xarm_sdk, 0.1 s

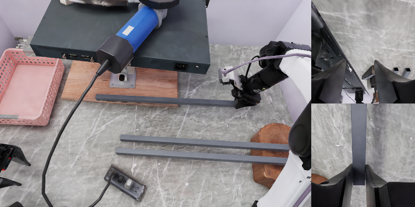R 386 -318 79, 2 44 -90, 100 -8 -1, 18. L 131 328 102, -3 -9 -100, 99 -16 -1, 47. Camera 2 -3 700, 51 -4 -86, 1 -100 6
right.set_servo_cartesian([386.3, -317.6, 79.4, -179.2, -26.3, 85.0])
right.set_gripper_position(172)
left.set_servo_cartesian([131.2, 328.1, 102.0, -179.4, 5.6, 80.6])
left.set_gripper_position(452)

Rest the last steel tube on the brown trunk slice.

right.set_servo_cartesian([347.3, -349.2, 107.6, -180.4, -24.4, 86.5])
right.set_gripper_position(0)
left.set_servo_cartesian([131.0, 328.0, 102.0, -179.4, 5.6, 80.5])
left.set_gripper_position(457)
